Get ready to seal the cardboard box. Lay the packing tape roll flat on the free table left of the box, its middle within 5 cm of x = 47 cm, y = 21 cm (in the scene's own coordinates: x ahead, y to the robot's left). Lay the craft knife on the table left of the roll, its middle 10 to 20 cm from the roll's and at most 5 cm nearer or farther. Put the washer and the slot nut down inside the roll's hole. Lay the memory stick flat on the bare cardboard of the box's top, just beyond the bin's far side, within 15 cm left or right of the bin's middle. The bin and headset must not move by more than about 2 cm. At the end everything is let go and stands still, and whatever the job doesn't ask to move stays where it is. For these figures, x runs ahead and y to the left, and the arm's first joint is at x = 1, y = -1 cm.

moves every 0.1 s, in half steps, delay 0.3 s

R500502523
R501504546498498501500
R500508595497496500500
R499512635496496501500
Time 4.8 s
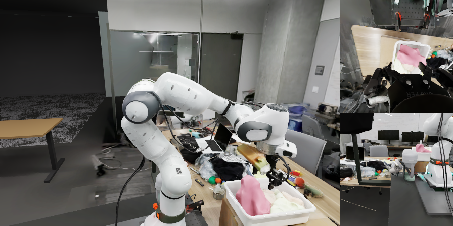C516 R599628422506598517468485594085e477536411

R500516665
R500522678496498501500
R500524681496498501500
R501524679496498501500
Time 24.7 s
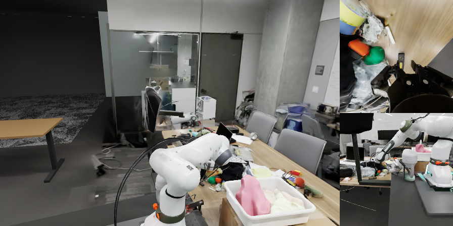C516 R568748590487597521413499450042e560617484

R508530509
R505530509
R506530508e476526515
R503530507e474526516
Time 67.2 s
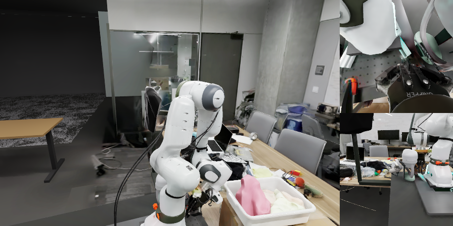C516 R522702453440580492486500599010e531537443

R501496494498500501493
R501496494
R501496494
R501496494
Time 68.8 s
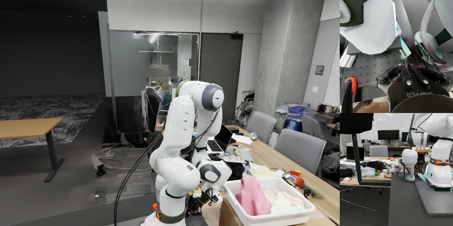C516 R522702453440580491485500599007e531537444

R564378610496502480493
R573392621495500475493
R581406622494500477493
R595436616491500476493
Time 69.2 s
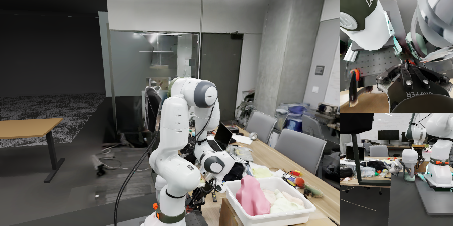C516 R528693460442581492486499599007e522533436

R608462614490502478493
R620494606489502480493
R629522602488502482493
R638554597486502480493
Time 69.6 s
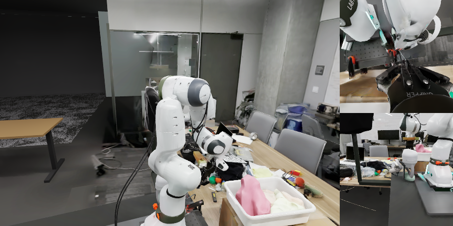C516 R540680482454589494485499599007e513531432

R642576593488502479493
R639602583488504476493
R636618572488504476493
R628636553490504475493
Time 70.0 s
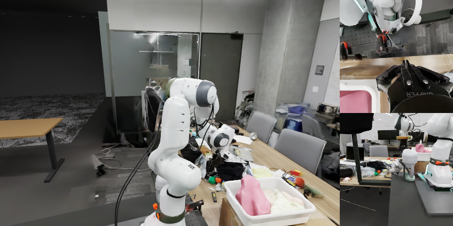C516 R559680502466594494485501599007e523535443

R623648537490502475493
R616656522491502476493
R608660513491502476493
R596644507491502479493
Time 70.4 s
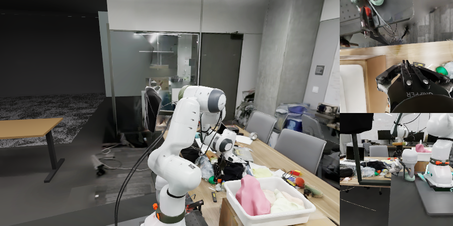C516 R576696514478597493487504599007e537546458

R585626503491502479493
R571594502492502484493
R561570499493502485493
R547538495494502489493
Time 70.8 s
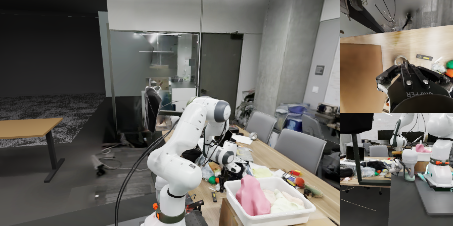C516 R588716517486599492487506599007e546559471

R536516491494502492493
R528500487495502494493
R523494484495502494493
R520494481493502495493
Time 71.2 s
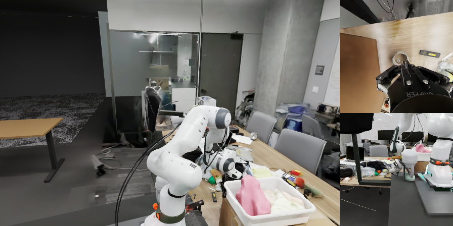C516 R594730520492599491488508599007e550571478

R519494479493502495493
R516494482
R508496488
R502496493
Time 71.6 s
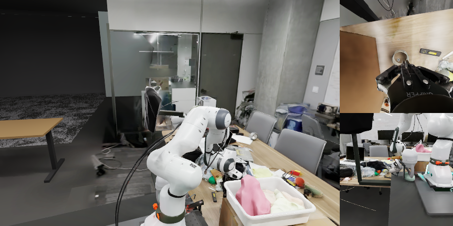C516 R596730520494599490489509599007e550572478

R497496497
R496496498
R496496498
R496496498
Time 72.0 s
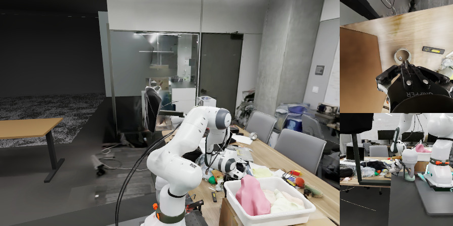C516 R598730518496599489489511599007e551572478

R497496497
R499496498
R499496498
hold
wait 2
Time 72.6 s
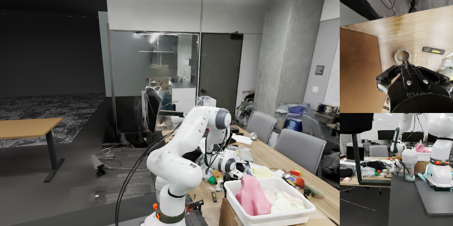C516 R597730518495599488489511599007e550572478

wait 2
R499530496
R499560493
R498586491
R503600495
R510600502
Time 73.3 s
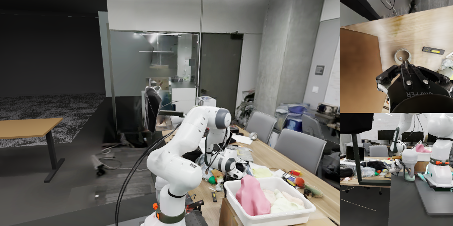C516 R597730518495599488489511599007e551572479

R513582510
R516570513506500498493
R514558514506500498493
R514552514507502497493
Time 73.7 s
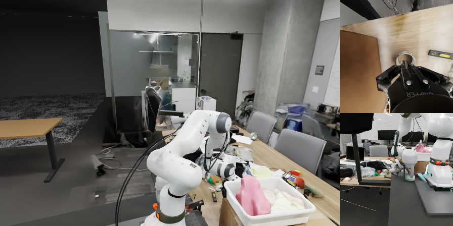C516 R595740515494599486489514598007e552579481

R513548513509502498493
R512542511507502499493
R510540510507502499493
R510540512507502499493
